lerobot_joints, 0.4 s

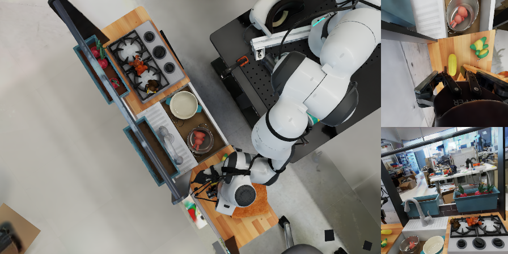R joints 14 59 8 -92 -33 156 -35, 639 248 75, 17 -6 -98, -98 12 -17, 47. Camera 627 10 1473, -2 -1 -100, -84 55 1
{"j1.pos": 13.9, "j2.pos": 59.3, "j3.pos": 7.8, "j4.pos": -91.8, "j5.pos": -33.4, "j6.pos": 156.3, "j7.pos": -35.4, "grip.pos": 52}

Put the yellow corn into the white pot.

{"j1.pos": 14.4, "j2.pos": 64.1, "j3.pos": 7.3, "j4.pos": -87.1, "j5.pos": -33.3, "j6.pos": 156.6, "j7.pos": -35.8, "grip.pos": 52}
